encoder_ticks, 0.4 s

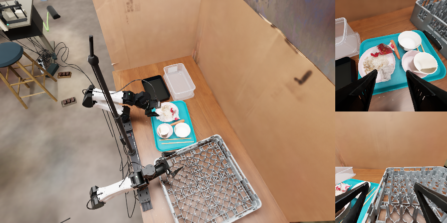R joints 4 1 1 -2 -6 5, 243 -217 221, 98 18 1, 18 -98 -7, 89. L joints -16 41 28 -30 0 4, 240 175 160, 69 -22 -69, -35 -94 -4, 62. Camera 91 -505 1277, 16 50 -85, 95 -31 0
2095,2062,2060,2030,1975,2104,89,1868,2512,2362,1709,2052,2094,62

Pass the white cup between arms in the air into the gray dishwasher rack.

2095,2062,2060,2030,1975,2104,89,1754,2918,2740,1429,2103,2173,41
